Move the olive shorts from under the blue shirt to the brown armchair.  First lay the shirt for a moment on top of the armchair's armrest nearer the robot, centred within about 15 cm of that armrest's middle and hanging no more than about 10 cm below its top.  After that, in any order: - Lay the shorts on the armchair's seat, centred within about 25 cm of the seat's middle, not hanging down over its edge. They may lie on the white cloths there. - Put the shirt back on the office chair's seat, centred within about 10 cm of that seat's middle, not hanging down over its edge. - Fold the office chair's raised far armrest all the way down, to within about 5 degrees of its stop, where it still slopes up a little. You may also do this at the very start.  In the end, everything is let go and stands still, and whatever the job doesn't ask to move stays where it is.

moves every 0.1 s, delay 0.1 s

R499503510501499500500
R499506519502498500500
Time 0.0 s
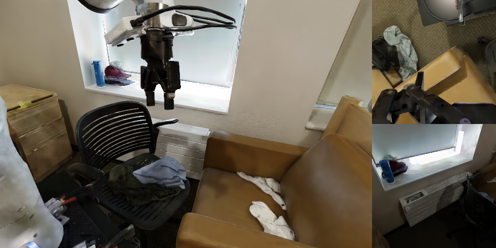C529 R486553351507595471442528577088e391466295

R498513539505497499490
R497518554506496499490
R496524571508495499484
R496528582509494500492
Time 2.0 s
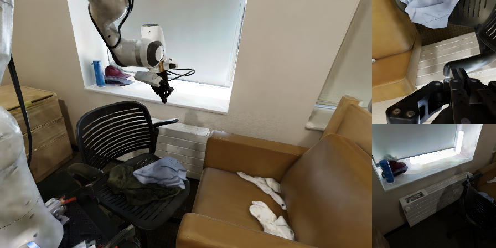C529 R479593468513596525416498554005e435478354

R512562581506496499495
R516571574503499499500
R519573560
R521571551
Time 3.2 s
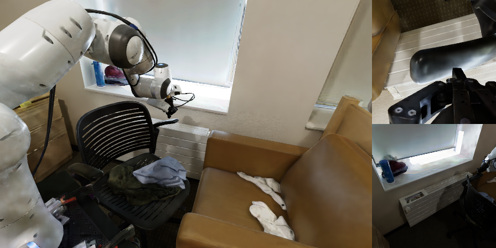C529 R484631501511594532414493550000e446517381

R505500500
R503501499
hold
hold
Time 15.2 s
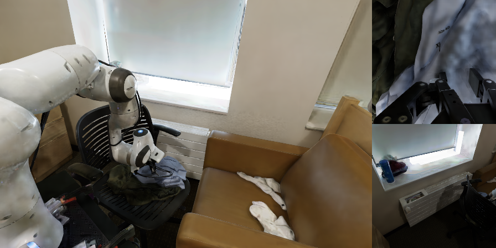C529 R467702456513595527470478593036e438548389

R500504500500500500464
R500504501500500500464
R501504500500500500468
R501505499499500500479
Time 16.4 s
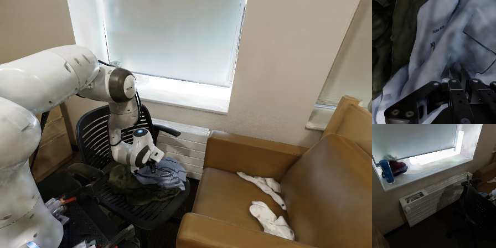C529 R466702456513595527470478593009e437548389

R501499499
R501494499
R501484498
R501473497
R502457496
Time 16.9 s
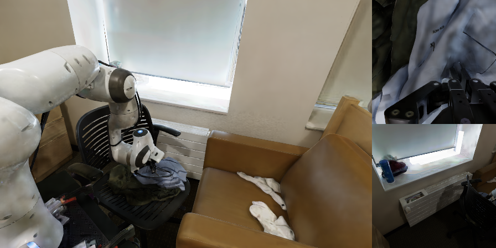C529 R467702456513595527470478593009e437548389

R501442495
R500429495
R498420493
R496419491
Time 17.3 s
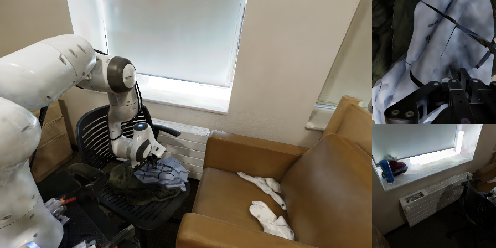C529 R468691456514595527470478593009e438538389

R494421489
R493432489
R492442489
R492458491
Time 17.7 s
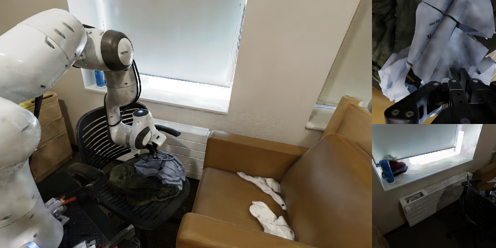C529 R469673455514595527470478593009e437522386

R493470493
R494478496
R495482498
R495483500
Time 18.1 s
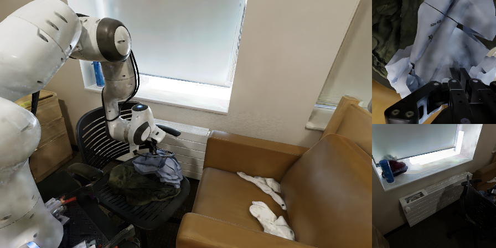C529 R469670453514596526470479593009e437517385

R496483502
R496484502
R496488502
R496493501
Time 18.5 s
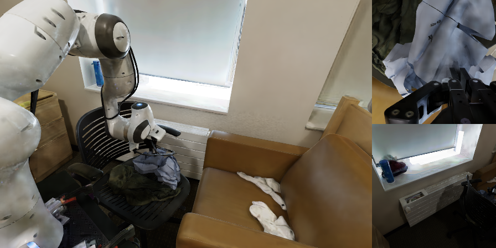C529 R468666453514595527470479593009e436514384

R497498500
R498502500
R500503500
R501503501
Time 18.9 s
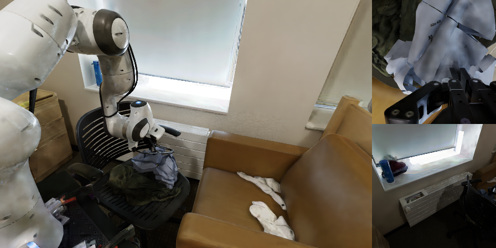C529 R467665453513595527469478593009e436512383

R502503501
R502503501
R501503502
R501503502
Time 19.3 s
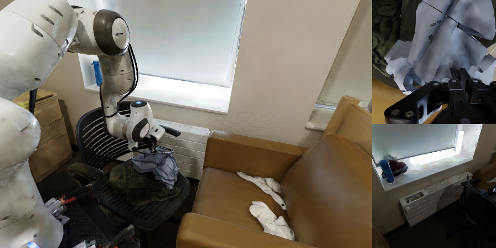C529 R467665453513595527469478593009e436512383

R501503502
R501503502
R501502502
R501502502
R501502502
R501502502
R500502501
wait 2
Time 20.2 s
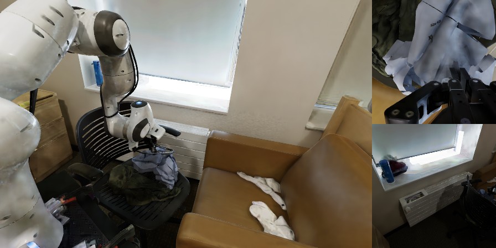C529 R467665454513595527469478593009e437513383

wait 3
R504491495499501502491
R508482492497502503491
R515463485495504506491
R520446480493505507491
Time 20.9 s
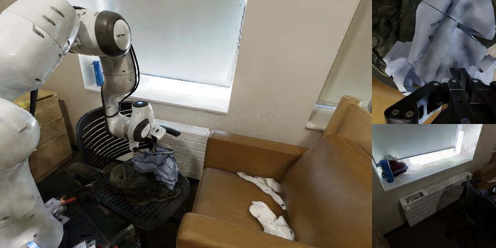C529 R469664452511596524472480594009e439510381

R528428470492505509491
R532416460491505510491
R538414449492503508491
R541417441492501506491
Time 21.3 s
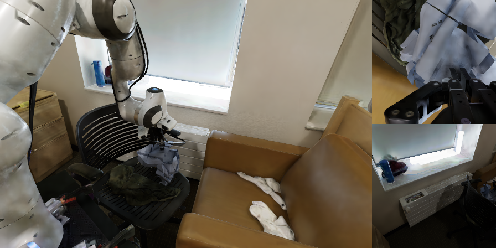C529 R480649447505599516478485596009e445499372

R543424436493499504491
R542431436494498502491
R543436437495497502491
R543439438495497501491
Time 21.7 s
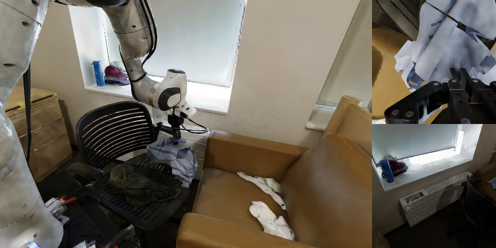C529 R498629429501600509479492597009e448484355

R546443438495497501491
R549447438495498501491
R552452437496498501491
R556455438496498500491
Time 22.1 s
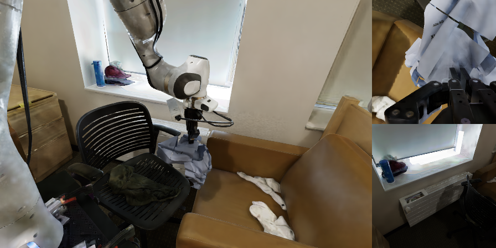C529 R515614410499600503477497597009e448477343

R560460440498497500491
R562464441499497500491
R564469442500496500491
R565473443500496500491
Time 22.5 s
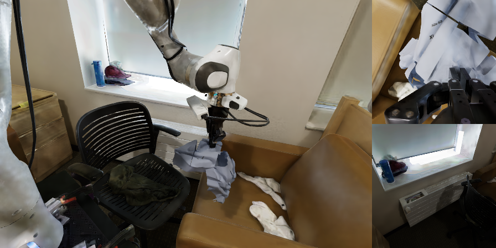C529 R534604389499600499476500597009e449475336

R566477444501497500491
R568482447501497500491
R570487448502497500491
R572490449502497501491
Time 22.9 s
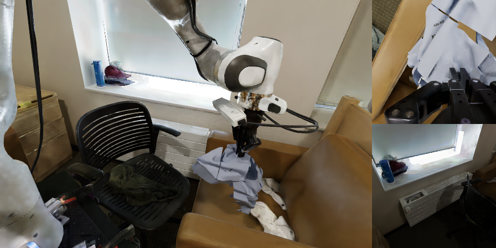C529 R557596365500600498473502596009e456477330

R574491450503497501491
R576492451503496501491
R576494452503497500491
R576497454503497500491
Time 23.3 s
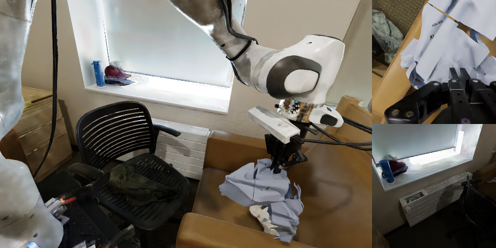C529 R574594346499600498471502596009e465483326

R570503461503498500491
R564508468503498500491
R553510480503498500491
R544510489503498500491
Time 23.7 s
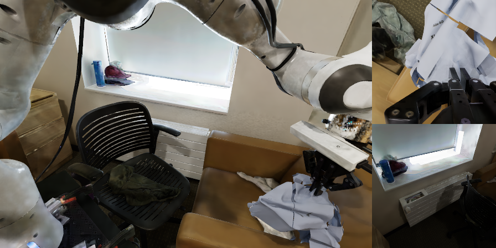C529 R592594329499600498470502595009e477494321

R531506501503499499491
R521501509503499499491
R513497514503499499491
R508495515503499499491
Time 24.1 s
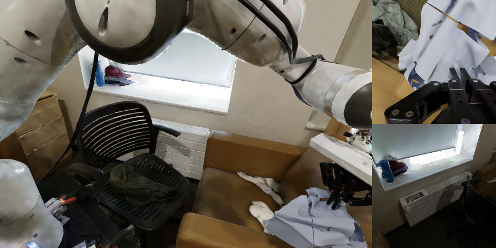C529 R599598324498600498469502595009e483503320

R506494515503499499491
R505495514503499499491
R504496512
R502498507
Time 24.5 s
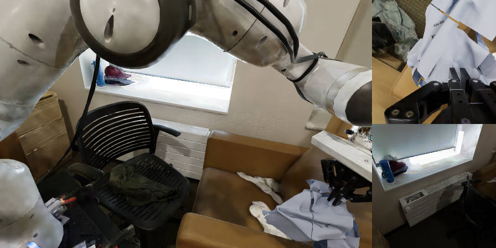C529 R601597326499600500469500595009e484504320

R501500502
hold
R500501498
hold
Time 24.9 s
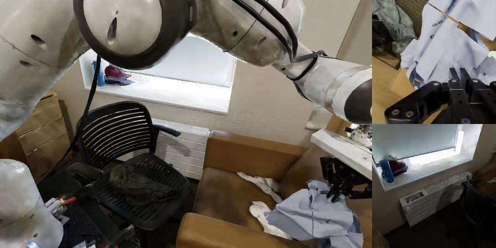C529 R601596328499600500468499595009e484505320

hold
hold
hold
hold
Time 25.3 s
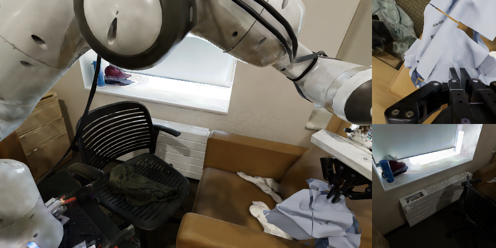C529 R601597328499600500468500595009e484505321

hold
hold
hold
hold
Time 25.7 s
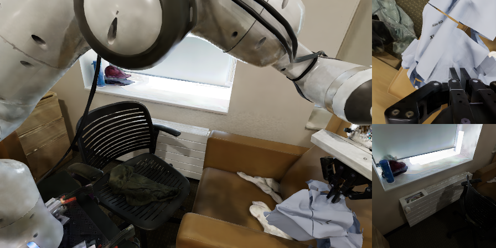C529 R601597328499600500468500595009e484505321

hold
hold
hold
hold
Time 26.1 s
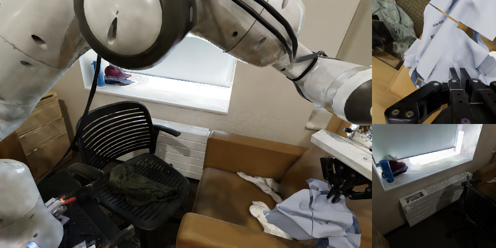C529 R601597327499600500468500595009e484505321

hold
R499509500
R498519501
R493530502
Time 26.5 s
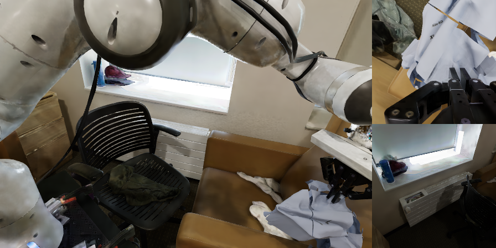C529 R601597327499600500468500595009e484505321

R488537504
R477533505
R467525507
R459518507
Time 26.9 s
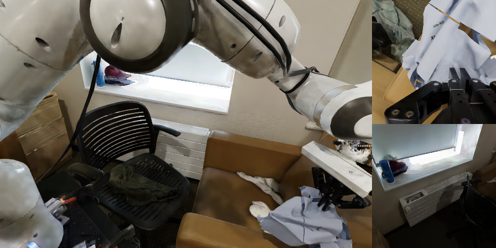C529 R599607328499600500468500595009e484505321

R452513506
R449513504
R448515503
R450518502
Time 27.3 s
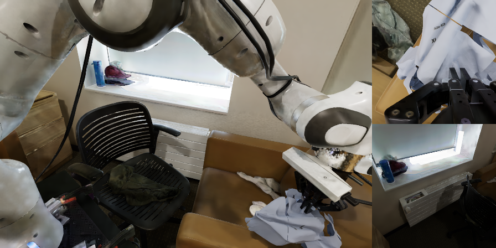C529 R588613331499600500467500595009e480499323

R453521502
R458523502
R462524503
R467524503
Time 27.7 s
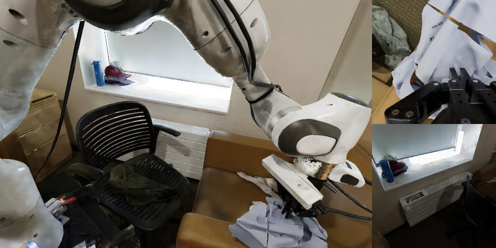C529 R578621331498600500467500595009e477494324

R472524503
R476523503
R480523503
R483523504
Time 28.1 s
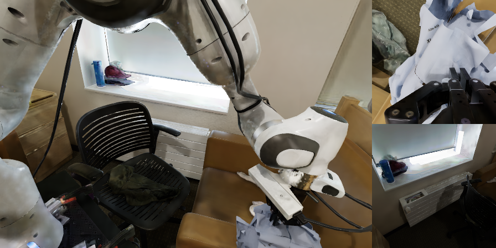C529 R572627330498600499468500595009e476494324

R486524504
R489519504
R492513504
R494508505
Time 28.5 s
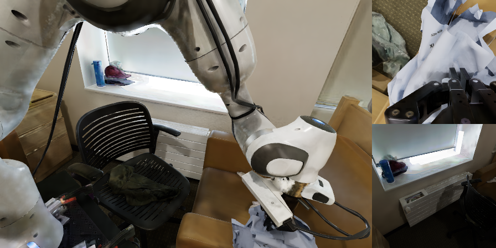C529 R570633330498600499468500595009e477495324

R495505505
R495504505
R495503504
R497502502
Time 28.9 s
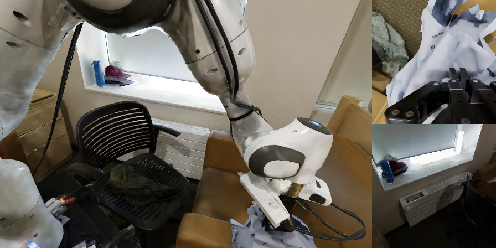C529 R569634331499600500468500595009e477495324

R498500501
hold
R499498499
R499498499
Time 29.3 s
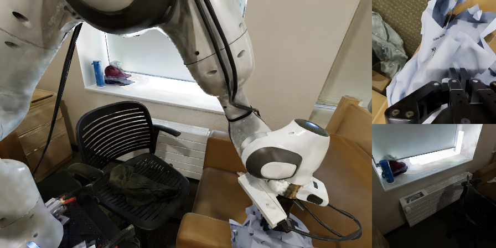C529 R569635331499600500468499595009e477495324

R499498499
R499498499
hold
hold
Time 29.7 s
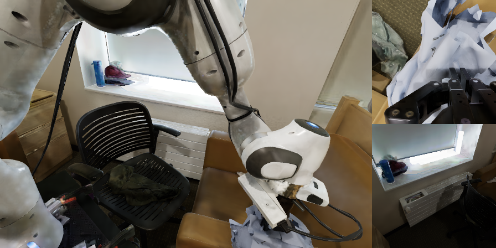C529 R568634331499600500469499595009e477495324

hold
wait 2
R500500500499500500535
R500500500499500500535
R500500500499499500534
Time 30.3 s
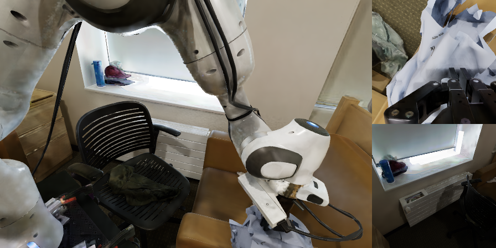C529 R568634331499600500469499595015e477495324

R500500500499499500523
R500500500500499500514
hold
hold
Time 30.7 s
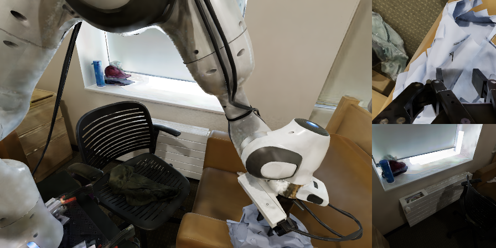C529 R568634331499600500469500595044e477495324

hold
hold
hold
hold
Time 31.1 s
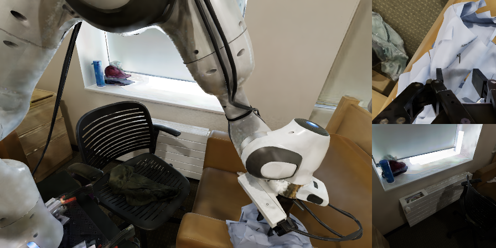C529 R568634331499600500469500595044e477495324

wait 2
R500489500
R500478500
R499459500
R497443499
